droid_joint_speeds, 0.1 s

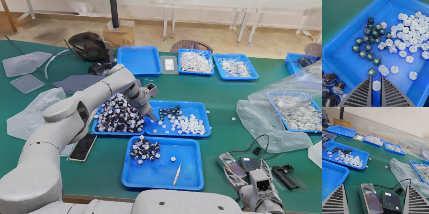R joints -155 6 5 -167 -20 -24 17, 362 -256 182, 93 0 -38, 12 -95 29, 119. L joints 16 25 69 -58 -34 56 -37, 704 89 49, 31 -34 -89, -75 -66 -1, 17. Camera -109 33 852, 75 2 -66, 6 -100 4

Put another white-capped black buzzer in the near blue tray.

[0.00, 0.00, 0.00, 0.00, 0.00, 0.00, 0.00, 0.01, -0.07, -0.10, -0.04, 0.25, -0.03, 0.05, -0.01, 0.93]
